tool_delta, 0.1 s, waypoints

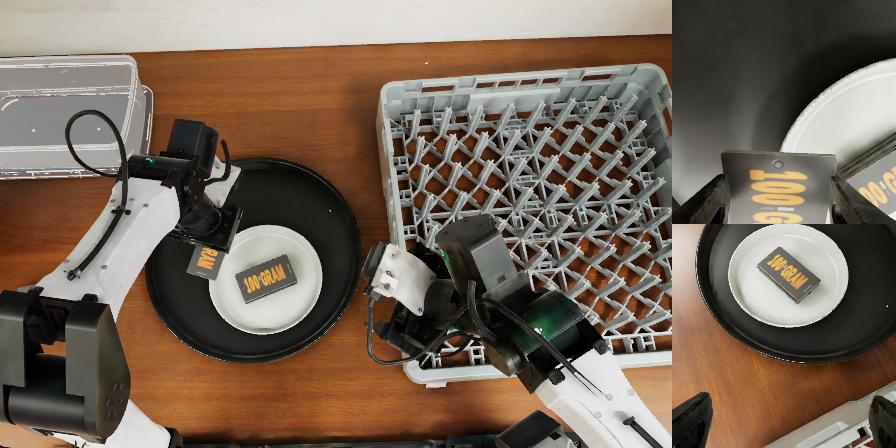R 50 702 179, -62 74 26, 39 0 92, 78. L -207 817 313, 1 99 12, 96 2 -27, 49. Camera 900, -2 93 37, 100 2 0

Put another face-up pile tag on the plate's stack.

R492504500498500504501 L501542493500503541497
